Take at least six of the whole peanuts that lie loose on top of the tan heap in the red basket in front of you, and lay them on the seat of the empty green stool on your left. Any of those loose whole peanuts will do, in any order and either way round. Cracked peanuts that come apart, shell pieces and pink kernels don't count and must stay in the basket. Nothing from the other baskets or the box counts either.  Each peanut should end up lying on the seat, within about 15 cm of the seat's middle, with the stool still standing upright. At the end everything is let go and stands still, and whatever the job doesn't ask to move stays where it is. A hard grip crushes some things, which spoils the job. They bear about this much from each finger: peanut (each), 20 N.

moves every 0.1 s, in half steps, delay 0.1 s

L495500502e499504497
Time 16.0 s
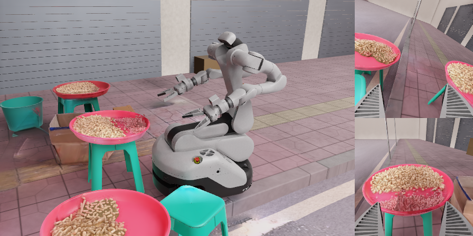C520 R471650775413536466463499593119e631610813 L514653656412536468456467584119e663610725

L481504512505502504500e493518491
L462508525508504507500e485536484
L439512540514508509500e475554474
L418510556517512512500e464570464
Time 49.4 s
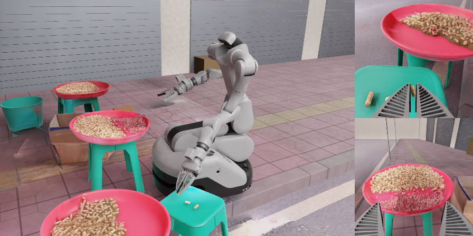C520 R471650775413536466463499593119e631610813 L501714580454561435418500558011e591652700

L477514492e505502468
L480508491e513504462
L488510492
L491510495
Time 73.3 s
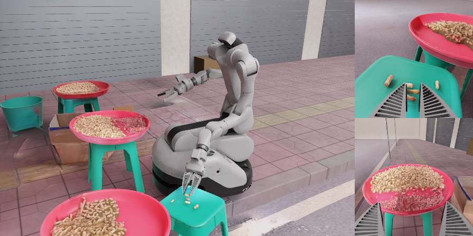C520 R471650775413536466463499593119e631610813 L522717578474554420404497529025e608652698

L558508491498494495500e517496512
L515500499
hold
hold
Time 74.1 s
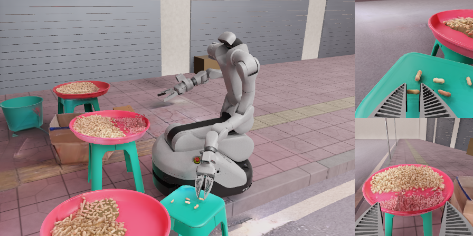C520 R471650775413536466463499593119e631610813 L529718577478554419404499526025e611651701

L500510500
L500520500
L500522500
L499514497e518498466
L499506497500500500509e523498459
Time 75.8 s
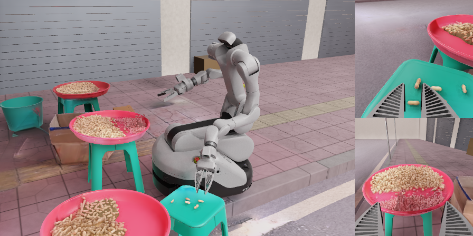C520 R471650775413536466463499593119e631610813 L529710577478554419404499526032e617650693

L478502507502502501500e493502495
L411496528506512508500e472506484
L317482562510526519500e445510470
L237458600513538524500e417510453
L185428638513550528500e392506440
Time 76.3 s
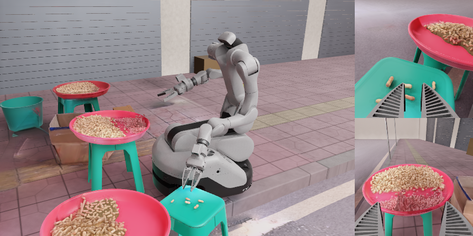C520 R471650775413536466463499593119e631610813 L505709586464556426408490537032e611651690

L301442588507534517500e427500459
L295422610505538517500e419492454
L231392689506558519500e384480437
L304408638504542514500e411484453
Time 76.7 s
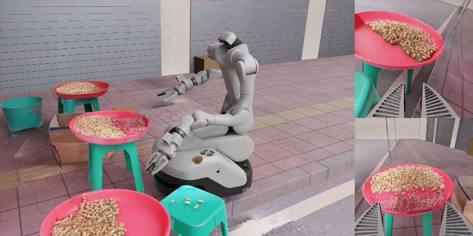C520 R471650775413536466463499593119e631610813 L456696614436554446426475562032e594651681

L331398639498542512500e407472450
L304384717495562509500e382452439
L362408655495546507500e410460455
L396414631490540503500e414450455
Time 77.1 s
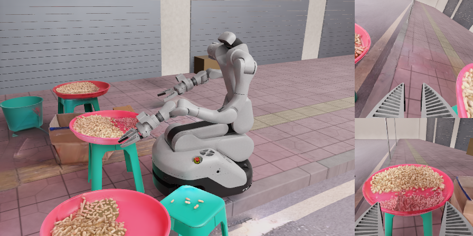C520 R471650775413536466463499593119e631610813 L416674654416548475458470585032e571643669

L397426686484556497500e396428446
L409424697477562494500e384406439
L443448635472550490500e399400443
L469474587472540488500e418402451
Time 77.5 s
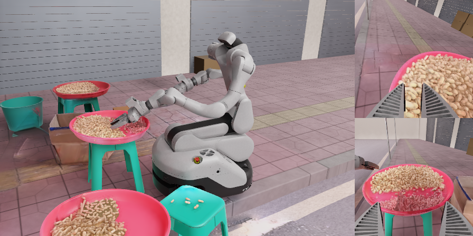C520 R471650775413536466463499593119e631610813 L401666693415552503493483598032e554629660

L485490541472530488500e436410460
L495498513477522487500e452422468
L498500495483514490500e466440477
L498498489489508494500e479462486
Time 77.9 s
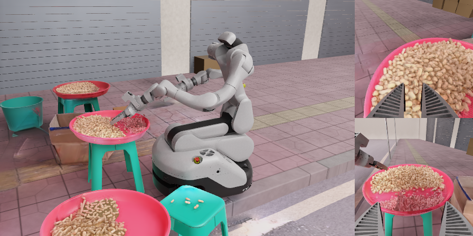C520 R471650775413536466463499593119e631610813 L401666700420560509508496600032e543616654

L499498491494504498500e492482493
L499498496
hold
hold
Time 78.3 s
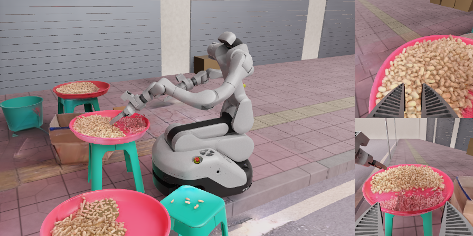C520 R471650775413536466463499593119e631610813 L400666699421561509511500599032e541612654

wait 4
L471510503500490500500
L443520505500480500500
L447508513499484502500
L452506515501484503500
L449512507499478502500
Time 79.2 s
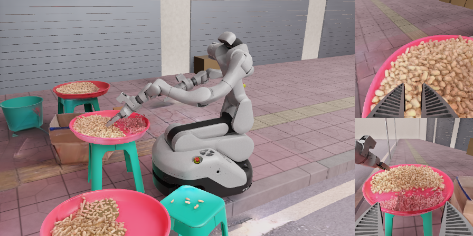C520 R471650775413536466463499593119e631610813 L393670699422562501501500600032e534610662

L452516510499474502500
L459512515501474503500
L472510513501474503500
L481504510499474502500
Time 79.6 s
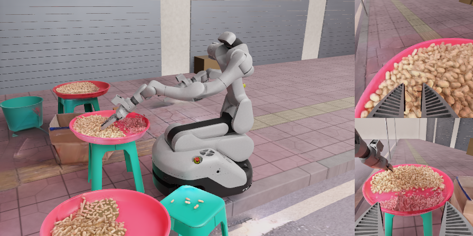C520 R471650775413536466463499593119e631610813 L384676699423562485481500598032e527605676

L486502510499486502495
L488500509501496503495
L493502502
L496502501
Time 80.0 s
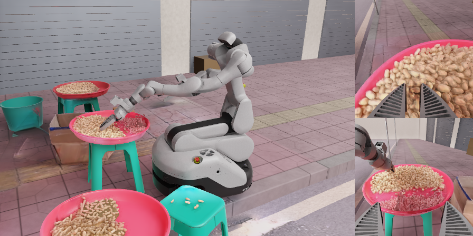C520 R471650775413536466463499593119e631610813 L383677700424562480474499597027e524602684

L497502501
L497504501
L499504502
L499506502
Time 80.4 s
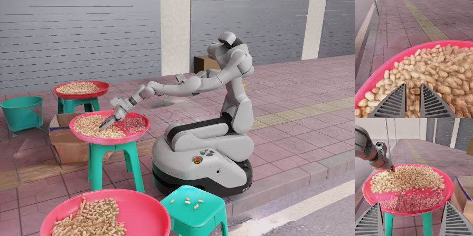C520 R471650775413536466463499593119e631610813 L382677699424561480474499597027e524601684

L501506503498500499494e495490502
L501506503500500500494
L501504503503500499495
L503506499
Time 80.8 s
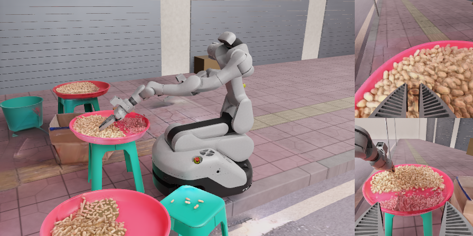C520 R471650775413536466463499593119e631610813 L382677700423561480474500597023e523600685

L503506499
L503506499
L503482499
L504458499
L507422479
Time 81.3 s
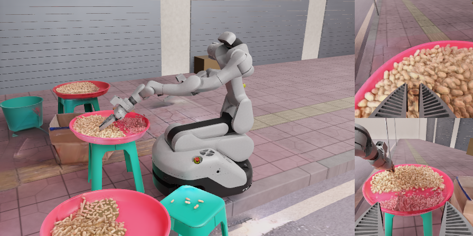C520 R471650775413536466463499593119e631610813 L382675700424562480474500597022e523600683

L514404460
L510438465
L503480484
L503502497
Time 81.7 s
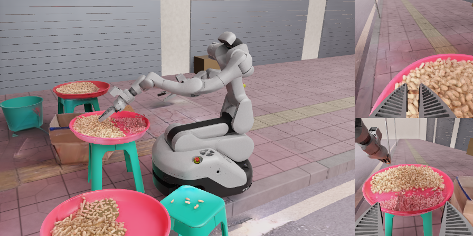C520 R471650775413536466463499593119e631610813 L384661695424562480474500597022e525601675

hold
hold
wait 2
L497498501e502504501
L493496502503500503500e505510498
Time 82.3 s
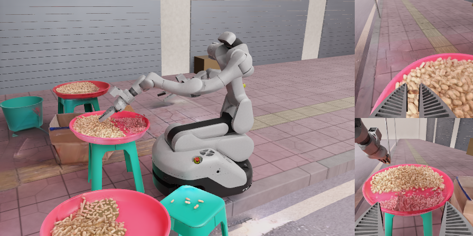C520 R471650775413536466463499593119e631610813 L384661695424562480474499597022e525602675

L489492502508502507500e510520495
L483484494513500511500e517532489
L481480481516498514500e523540489
L482480468519496517500e529548489
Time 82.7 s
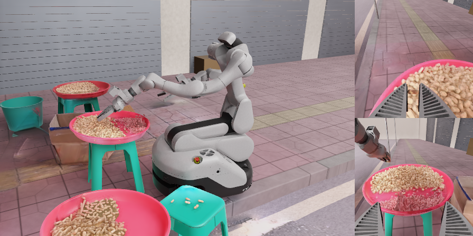C520 R471650775413536466463499593119e631610813 L381658693421559484474491596022e528606674

L485482446519494517500e536556489
L493492413517490517500e543562492
L506504388517488517500e551568495
L526522361515484516500e561574496
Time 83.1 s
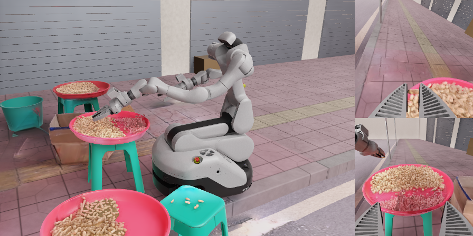C520 R471650775413536466463499593119e631610813 L378653678414549486471475592022e535617672

L550542329510480512500e568576499
L579564303506476508500e575574503
L610586287502472505500e582572508
L644608282499472497500e587570512
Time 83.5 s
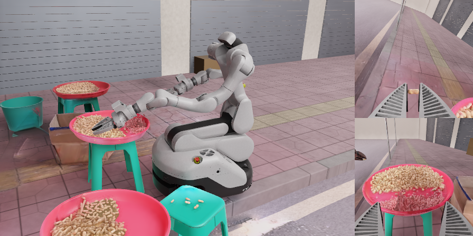C520 R471650775413536466463499593119e631610813 L390661639413543475459466585022e548631671

L677622278496470492500e590564515
L708632292494470487500e593558518
L734638308492472482500e596552524
L752632329491474478500e593544525
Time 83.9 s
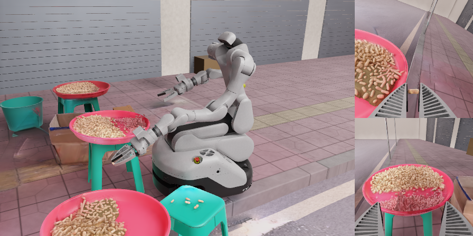C520 R471650775413536466463499593119e631610813 L434688588425547453437473573022e568644674

L760622355492476476500e588534527
L759608382492478474500e582528527
L745592409495482473500e573520526
L718572431496486475500e562514522
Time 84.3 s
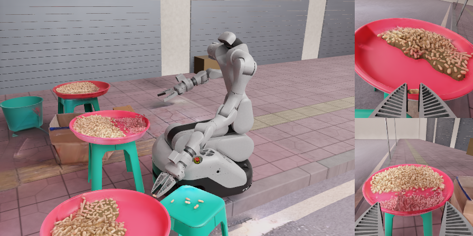C520 R471650775413536466463499593119e631610813 L480708563441555441424487564022e583649678

L683556453497488480500e552510521
L635538472497492484500e538506518
L579520488498496489500e522504510
L529508496e509502505
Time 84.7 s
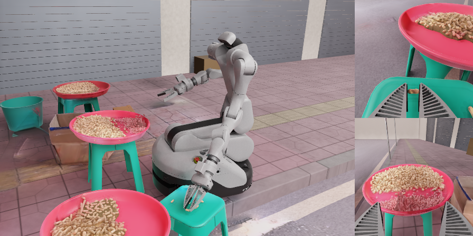C520 R471650775413536466463499593119e631610813 L513717554454561436418499558022e592651681

L506504502
hold
hold
hold
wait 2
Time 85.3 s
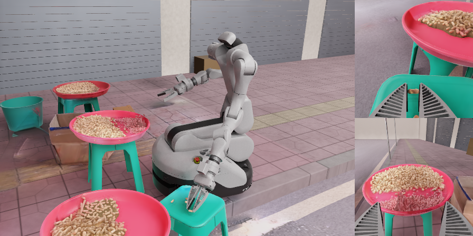C520 R471650775413536466463499593119e631610813 L516718554455561435418500558022e593651682

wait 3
L501510498
L501520498
L500518500
L499510497
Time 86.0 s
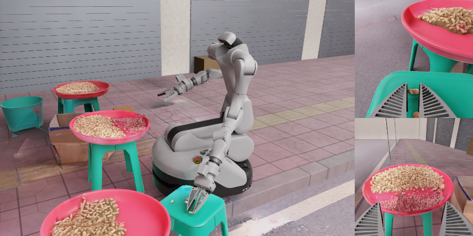C520 R471650775413536466463499593119e631610813 L516721554455562436418500558022e593651682

L497502497499500502509
L499502497501498503509
L498502499502498501506
L495500502e514498490
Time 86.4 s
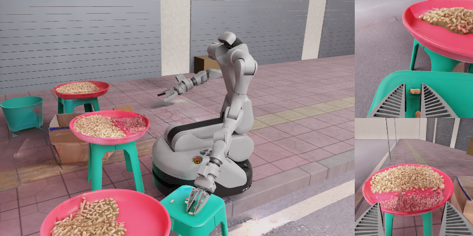C520 R471650775413536466463499593119e631610813 L516721553455561435418501557029e593651682

L495486502e516500491
L505472498
L514462520499500502531
L526464545499502502531
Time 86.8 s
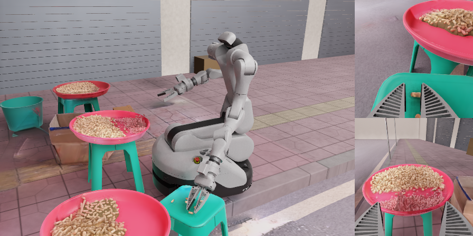C520 R471650775413536466463499593119e631610813 L517718554455561435418500557036e596651682

L534474561502502501518
L535476561
L537474562
L536476560e557496544
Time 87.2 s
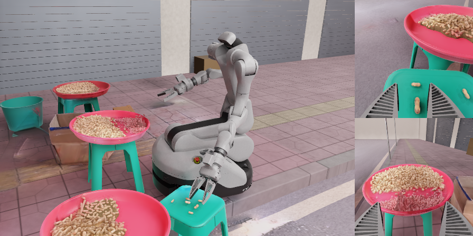C520 R471650775413536466463499593119e631610813 L523711563454561435418500558060e602652691

L536476560e562492539
L542476560
L538476560
L533476563
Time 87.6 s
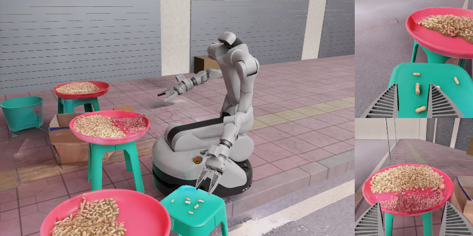C520 R471650775413536466463499593119e631610813 L531705574455561435418501558060e612651700

L533476563e565480538
Re500500500 L519488541e559484513
L524492534
L514490526
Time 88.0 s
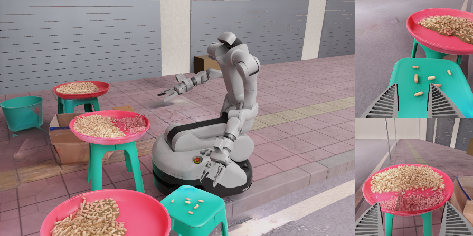C520 R471650775413536466463499593119e631610813 L538700583455561435418500558060e622648706

Re500500500 L504496518e533490497
L504496525e539486497
L513488528
L515488531
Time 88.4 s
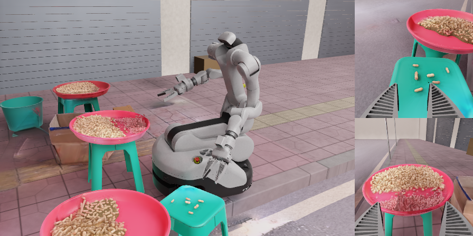C520 R471650775413536466463499593119e631610813 L541698587455561435418500558060e628645708

L509494529
L504496525e539484497
L501496522e542482489
L507496515
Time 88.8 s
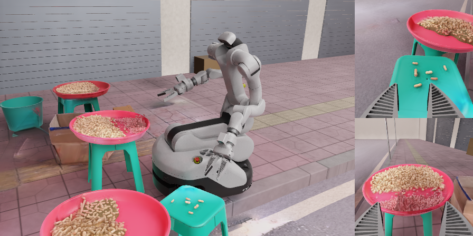C520 R471650775413536466463499593119e631610813 L543696590455561435418500557060e633643710

L503496516
L498494516
L497494516e529486489
L495496515e533484484
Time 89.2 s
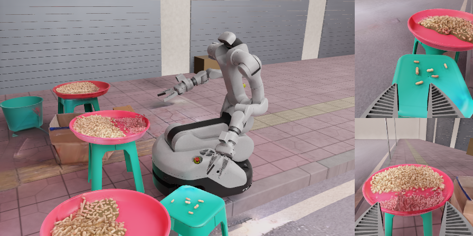C520 R471650775413536466463499593119e631610813 L544695592455561436418499557060e637641710

L499498508
L495498507
L491498507
L489498507
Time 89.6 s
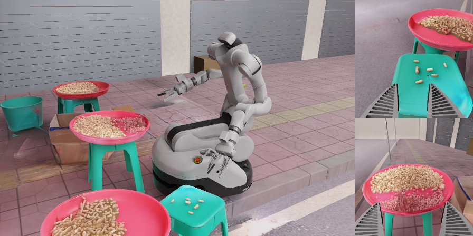C520 R471650775413536466463499593119e631610813 L545695593455561435418500557060e640639709

L491500507
L491500507
L494500504
L495500502
hold
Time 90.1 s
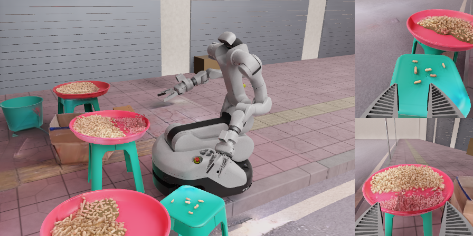C520 R471650775413536466463499593119e631610813 L544695593454561436418500558060e640639708

hold
hold
hold
hold
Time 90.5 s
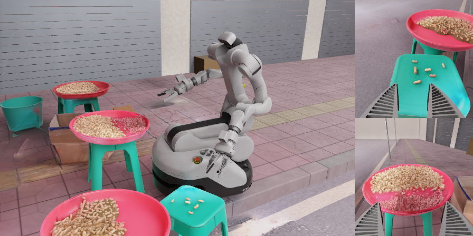C520 R471650775413536466463499593119e631610813 L544695593454561436418500558060e640639708

hold
hold
hold
hold
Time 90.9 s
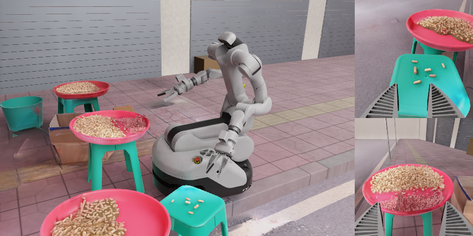C520 R471650775413536466463499593119e631610813 L544695593454561436418500558060e640639708

hold
hold
hold
hold
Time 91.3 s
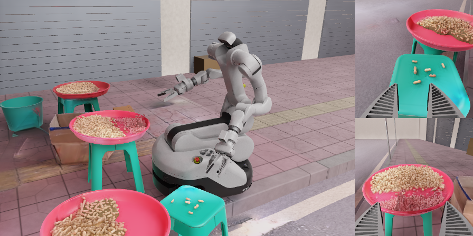C520 R471650775413536466463499593119e631610813 L544695593454561436418500558060e640639708

done
